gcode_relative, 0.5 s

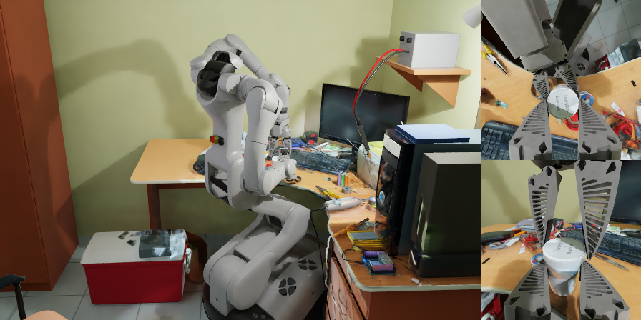R 151 120 49, 55 76 -35, 81 -59 0, 79. L 148 114 103, 0 0 -100, -55 83 0, 77. Base. Camera -1286 -1387 848, 58 74 -34, 79 -62 0

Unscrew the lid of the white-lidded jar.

T1 G91 G1 X1.0 Y0.4 Z5.4 A0.0 B-0.1 C-0.2 S37.6
T2 G91 G1 X1.0 Y0.9 Z5.0 A0.4 B0.1 C18.0 S36.1
